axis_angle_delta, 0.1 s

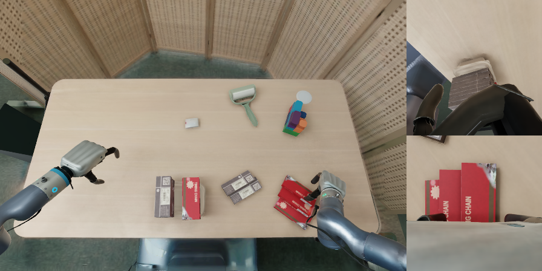R 332 -415 63, -2 44 -90, 77 -56 -30, 74, tips -22 83 127, -37 144 137, -41 83 88, -49 72 69, -62 80 53. L 370 276 211, -19 -43 -88, 92 -39 0, 76, tips 17 77 131, 31 139 140, 31 77 82, 45 70 68, 61 81 61. Camera 223 -27 897, 36 1 -93, 2 -100 0

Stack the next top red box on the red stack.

right position: 0.3 0.4 -0.7; rotation: -0.30 -0.57 -0.77 0.3; gripper: 8.2; index: 0.0 0.0 0.0; ring: 0.0 0.0 0.0
left position: 0.0 0.0 0.0; rotation: 0.95 -0.19 0.25 0.1; gripper: 8.2; thumb: 0.0 0.0 0.0; index: 0.0 0.0 0.0
